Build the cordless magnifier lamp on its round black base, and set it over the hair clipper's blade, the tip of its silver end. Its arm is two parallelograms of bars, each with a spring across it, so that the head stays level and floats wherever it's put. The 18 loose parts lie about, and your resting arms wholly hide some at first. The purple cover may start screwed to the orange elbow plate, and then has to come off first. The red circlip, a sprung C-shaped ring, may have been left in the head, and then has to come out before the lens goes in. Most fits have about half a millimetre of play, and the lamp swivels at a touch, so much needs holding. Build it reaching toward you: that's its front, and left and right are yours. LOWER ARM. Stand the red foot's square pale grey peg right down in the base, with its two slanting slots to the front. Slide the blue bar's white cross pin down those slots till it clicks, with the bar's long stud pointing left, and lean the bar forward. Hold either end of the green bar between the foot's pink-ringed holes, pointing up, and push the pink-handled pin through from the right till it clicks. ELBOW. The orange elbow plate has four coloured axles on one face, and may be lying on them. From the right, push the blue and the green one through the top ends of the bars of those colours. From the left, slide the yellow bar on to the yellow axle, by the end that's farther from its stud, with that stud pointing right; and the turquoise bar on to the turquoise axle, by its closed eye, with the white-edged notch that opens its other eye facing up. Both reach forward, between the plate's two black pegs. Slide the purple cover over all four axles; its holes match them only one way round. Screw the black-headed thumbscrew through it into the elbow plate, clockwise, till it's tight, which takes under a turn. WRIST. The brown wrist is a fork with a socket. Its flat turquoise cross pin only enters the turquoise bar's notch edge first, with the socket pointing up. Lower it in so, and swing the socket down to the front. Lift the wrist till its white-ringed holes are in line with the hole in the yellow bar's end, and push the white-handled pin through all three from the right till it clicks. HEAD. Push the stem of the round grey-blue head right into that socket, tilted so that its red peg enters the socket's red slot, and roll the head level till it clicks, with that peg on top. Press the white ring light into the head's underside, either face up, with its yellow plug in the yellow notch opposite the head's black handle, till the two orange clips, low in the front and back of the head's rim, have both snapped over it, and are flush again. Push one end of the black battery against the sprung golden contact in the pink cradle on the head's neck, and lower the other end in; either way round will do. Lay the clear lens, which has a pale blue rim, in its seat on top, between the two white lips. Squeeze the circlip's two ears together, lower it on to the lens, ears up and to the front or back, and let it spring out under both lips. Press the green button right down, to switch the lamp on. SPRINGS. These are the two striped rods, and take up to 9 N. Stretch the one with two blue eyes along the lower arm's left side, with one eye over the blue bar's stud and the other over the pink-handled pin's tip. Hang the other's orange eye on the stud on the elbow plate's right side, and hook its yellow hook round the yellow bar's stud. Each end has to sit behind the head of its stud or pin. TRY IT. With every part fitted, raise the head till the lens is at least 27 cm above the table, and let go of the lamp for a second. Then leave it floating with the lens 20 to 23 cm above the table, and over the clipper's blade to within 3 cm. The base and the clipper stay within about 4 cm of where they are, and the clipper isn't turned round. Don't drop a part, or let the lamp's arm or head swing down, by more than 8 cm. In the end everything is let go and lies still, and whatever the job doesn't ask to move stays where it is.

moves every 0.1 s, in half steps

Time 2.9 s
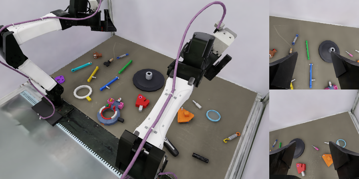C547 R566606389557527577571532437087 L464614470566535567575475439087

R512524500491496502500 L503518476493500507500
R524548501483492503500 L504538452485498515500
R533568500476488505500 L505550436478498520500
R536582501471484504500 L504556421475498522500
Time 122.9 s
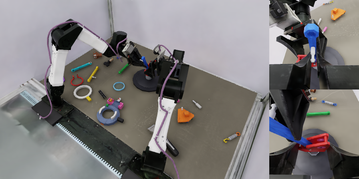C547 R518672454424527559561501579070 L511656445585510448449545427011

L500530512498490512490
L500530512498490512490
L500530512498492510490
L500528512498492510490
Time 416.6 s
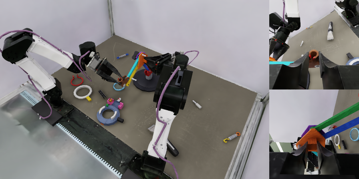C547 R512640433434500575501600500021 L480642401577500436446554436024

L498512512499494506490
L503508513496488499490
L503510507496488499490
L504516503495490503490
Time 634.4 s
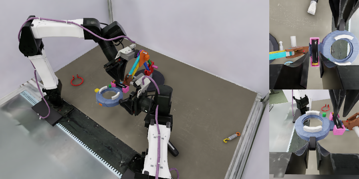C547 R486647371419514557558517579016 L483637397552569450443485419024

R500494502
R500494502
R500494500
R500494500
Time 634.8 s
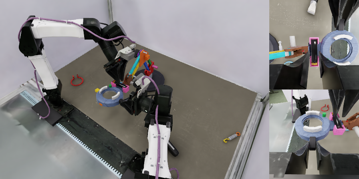C547 R486647371419514557559516579016 L483637397552569450443485419024

R500494500 L500484502
R500494500 L499470504
R500494500 L492442498
R500494500 L485418495503500496500
R498494500 L483430494
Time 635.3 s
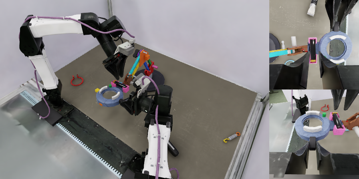C547 R486647371419514557559516579016 L483629396553568450442486420024

R494498501502502502490 L468430496504500501540
R487500502501504504490 L455432501505498503540
R485504503503506505490 L450422506508498502540
R481512502501506506490 L441434529513496498526
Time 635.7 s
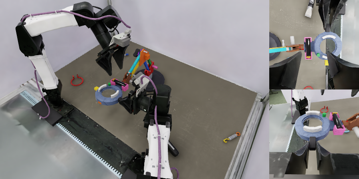C547 R485646372419513558559514579016 L479619395552569450442486420072

R482518500500508508490 L428452551518496500521
R485518503498508508490 L428468563521494498510
R485514503498510508490 L442496574521494496500
R487512505500510508490 L456522575522498494500
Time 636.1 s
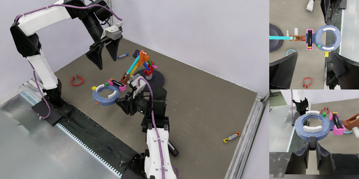C547 R482646372420511559560515578016 L471616402553571454444489418087

R487514505502510509490 L467544573520500494500
R493514505501510506490 L479564571517502495500
R499512504499508506490 L492568570518504493500
R501508504499506504490 L503562564517506489500
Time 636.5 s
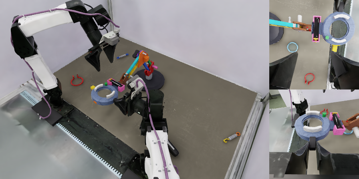C547 R480647373421509561562516577016 L466627411550576458446489417087

R502508502499506504490 L512560562515506485500
R502512500 L514560560516506483500
R500512498 L517560558514506482500
R500512498 L519560557514506482500
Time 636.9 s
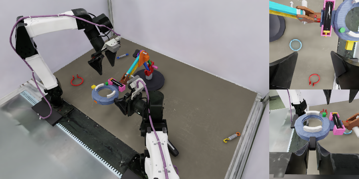C547 R480648373422508562563517576016 L466639418550577460445493417087

R500508498 L523562558511506484500
L524564554509506486500
L526572554509504487500
L524578554509504487500
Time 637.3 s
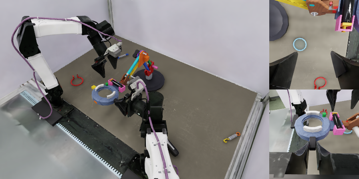C547 R480648373422507563563517576016 L467650424551577462445496417087

L524574554509504487500
L525574556509504487500
L528572555509504487500
L525570550507504487500
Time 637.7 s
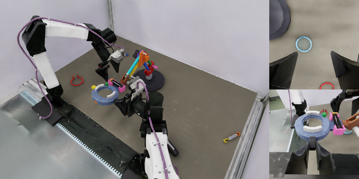C547 R480648373423507563563517576016 L469662431552577463444497417087

L521550539506504489500
L520540535506504489500
L518532530506504489500
L513534527504504491500
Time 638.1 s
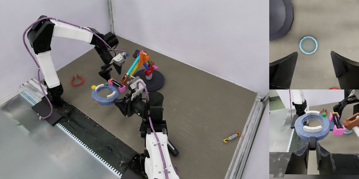C547 R480648373423507563563517576016 L471669435553577464444500417087

L510534522504502493500
L506530522504502493500
L507522518504502493500
L507520518503502495500
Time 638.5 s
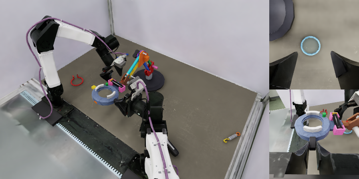C547 R480648373423507563563517576016 L472673437553577464443501418087

L505520517
L503520517
L501518516
L502512513
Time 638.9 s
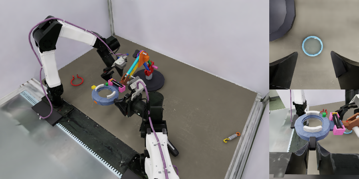C547 R480648373423507563563517576016 L473676438553577464443501418087

L500508510
L499506506
L497506505
L497506505
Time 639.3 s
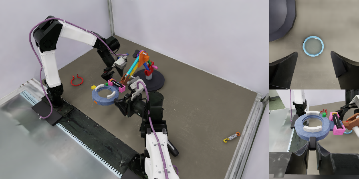C547 R480648373423507563563517576016 L473676438554577465443502418087

L497504505
L499504506
L499502504
hold
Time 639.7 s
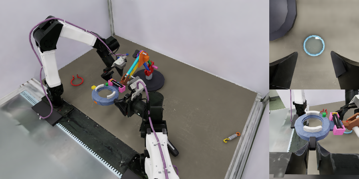C547 R480648373423507563563517576016 L473676439554576465443503418087

hold
hold
hold
L505518497
L507532495
